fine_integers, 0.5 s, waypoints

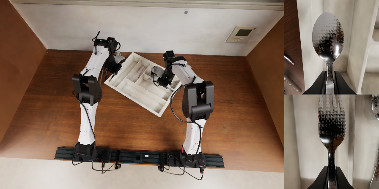R 435 -118 75, 9 22 -97, 85 -52 -4, 9. L 487 181 94, 3 -4 -100, -50 -87 2, 10. Camera -29 -22 819, 45 2 -89, 5 -100 0
43455,-11799,7466,-26030,-14448,-2886,882,48665,18050,9373,30010,-8044,651,996

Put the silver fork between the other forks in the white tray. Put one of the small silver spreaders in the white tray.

43194,-9347,9450,-25763,-14587,-3742,0,49133,16513,9517,30083,-8320,1182,0
